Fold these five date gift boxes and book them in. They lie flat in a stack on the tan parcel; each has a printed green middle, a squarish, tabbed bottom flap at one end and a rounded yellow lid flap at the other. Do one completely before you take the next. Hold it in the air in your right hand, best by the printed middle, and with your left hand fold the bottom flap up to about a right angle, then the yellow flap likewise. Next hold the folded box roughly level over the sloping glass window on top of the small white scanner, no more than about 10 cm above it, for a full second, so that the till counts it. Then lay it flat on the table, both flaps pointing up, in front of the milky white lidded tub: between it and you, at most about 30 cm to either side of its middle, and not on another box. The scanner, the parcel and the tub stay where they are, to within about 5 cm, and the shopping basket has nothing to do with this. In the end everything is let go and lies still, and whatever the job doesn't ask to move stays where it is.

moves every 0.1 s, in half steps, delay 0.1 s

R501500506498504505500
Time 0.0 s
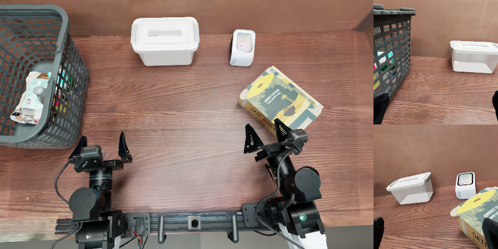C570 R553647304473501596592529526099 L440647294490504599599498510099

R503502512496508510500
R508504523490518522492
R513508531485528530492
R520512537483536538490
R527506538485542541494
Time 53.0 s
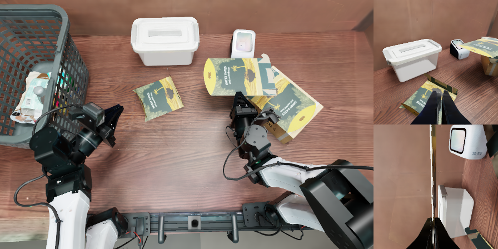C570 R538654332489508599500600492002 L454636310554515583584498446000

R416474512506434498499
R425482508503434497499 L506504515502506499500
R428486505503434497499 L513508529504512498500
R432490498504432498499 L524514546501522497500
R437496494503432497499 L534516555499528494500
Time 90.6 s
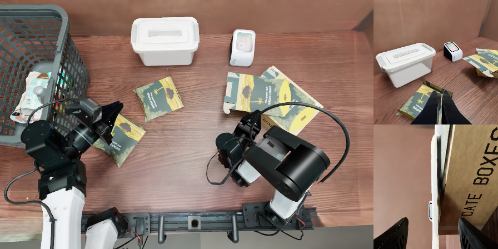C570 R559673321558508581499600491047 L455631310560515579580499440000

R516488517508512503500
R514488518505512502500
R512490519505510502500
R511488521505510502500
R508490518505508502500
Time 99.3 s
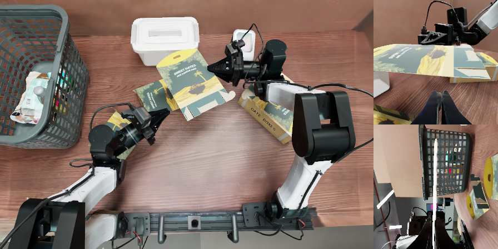C570 R514646347400500502500600498002 L486647311580501560560498420000

L552542484502516499500
L563532490500516500500
L568518497498514501500
L566488507504512500500
L562466517508508499500
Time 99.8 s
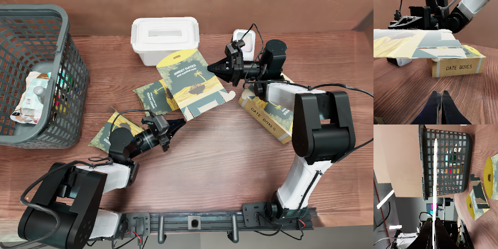C570 R514646347400500502500600498002 L499655307587504549549496413000

L539450520510502498500
L518438516510500498500
L503422518514498496500
L501406517517498495500
L497414523516498496500
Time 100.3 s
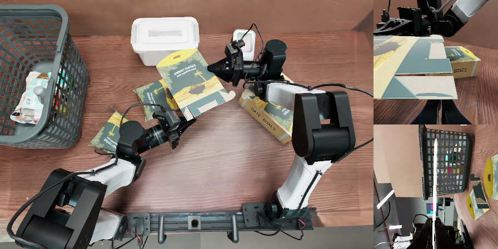C570 R514646347400500502500600498002 L505651308588506546547494412000

L492422527516498496500
L490424533516500496500
L485428532516500496500
L483434531516500496500
L484442524516502496500
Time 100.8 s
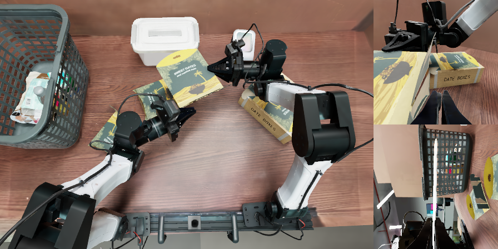C570 R514646347400500502500600498002 L504644312588506548548494413000

L489450515514502496500
L493458509514502496500
L494460507512502497500
L494462507512502497500
L494460507514502496500
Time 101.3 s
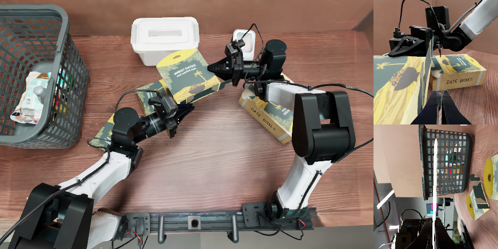C570 R514646347400500502500600498002 L503643314588505548548495413000

L494460507514502496500
L496464506512502497500
L497474503508502499500
L498484501
L498494501
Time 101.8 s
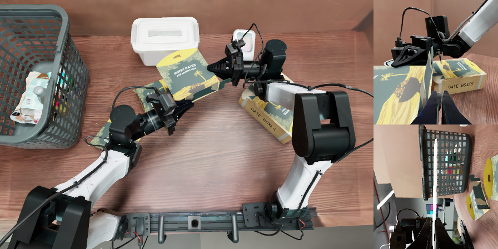C570 R514646347400500502500600498002 L503638314588502547547498412000

hold
hold
hold
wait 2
L485506489
L471508478
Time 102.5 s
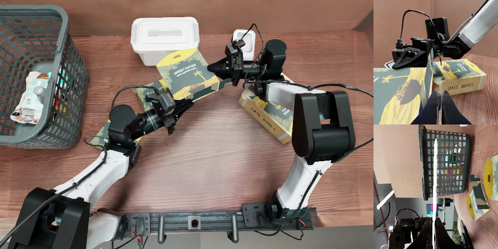C570 R514646347400500502500600498002 L502637314588501547547499412000

L452514459
L443530444
L442542460494506501500
L444548480494512501500
L456556510492516501500
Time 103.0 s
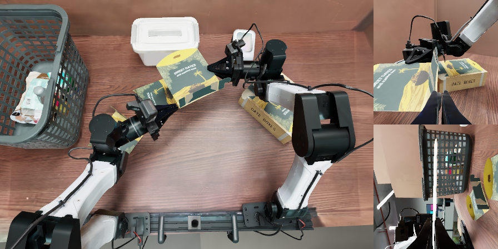C570 R514646347400500502500600498002 L491636311587499550550502413000

L469568529487518501500
L476558545491520499500
L474544552497520499500
L473544555496518500500
L474546552496518500500
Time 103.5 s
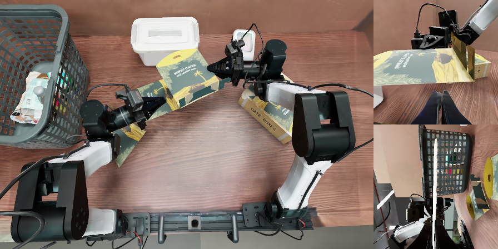C570 R514646347400500502500600498002 L481646322591500542542500409000

L479542557496518500500
L482542560496518500500
L490536563496518500500
L498536566496516500500
L509530568496516500500
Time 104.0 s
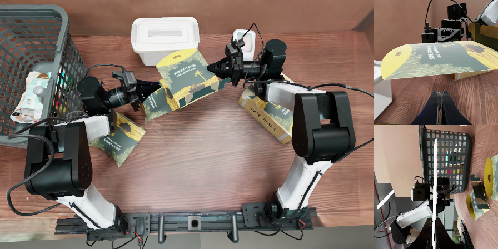C570 R514646347400500502500600498002 L477650336594500534534500406000

L516528569496514500500
L525524570496514500500
L531524567493514499500
L536512554493514499500
L535502542493514499500
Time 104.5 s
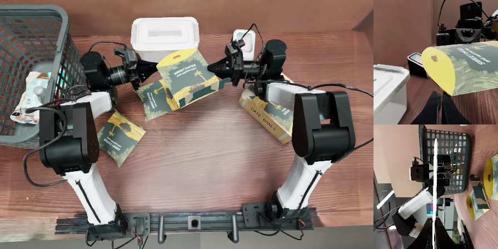C570 R514646347400500502500600498002 L477650353596500528528501404000

L529488518493510499500
L525482502493508499500
L526482489491506499500
L527470482493506499500
L531456476
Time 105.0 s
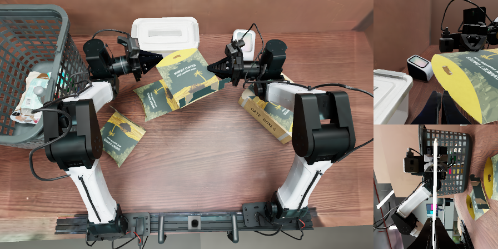C570 R514646347400500502500600498002 L479646357597501525525498403000

L532452469
L534470468
L532492469493502499500
L525512476491502499500
L519516483489500500500
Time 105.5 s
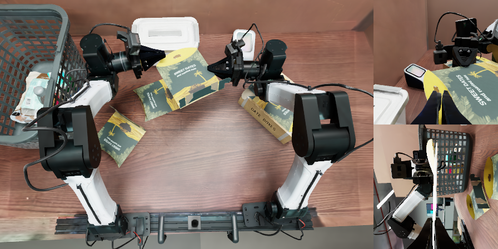C570 R514646347400500502500600498002 L482638354597500523523502403000

L518512486491500499500
L517508488
L517508488
L517508488
L514506492
